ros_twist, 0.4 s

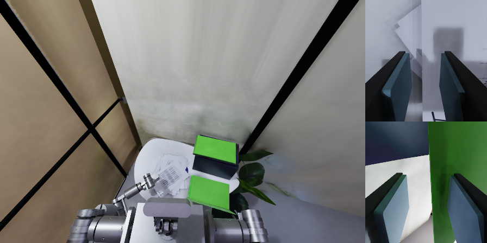R 140 -460 134, 81 55 18, -52 83 -18, 30. L 356 207 63, 11 2 -99, 64 -77 6, 21. Camera -55 -36 1362, 67 -1 -74, 2 -100 3

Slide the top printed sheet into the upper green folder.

right_twist: {linear: {x: 0.007, y: 0.024, z: 0.005}, angular: {x: -0.01, y: 0.01, z: 0.00}}
right_gripper: {position: 0.032}
left_twist: {linear: {x: -0.183, y: -0.160, z: 0.024}, angular: {x: 0.29, y: -0.10, z: 0.03}}
left_gripper: {position: 0.022}
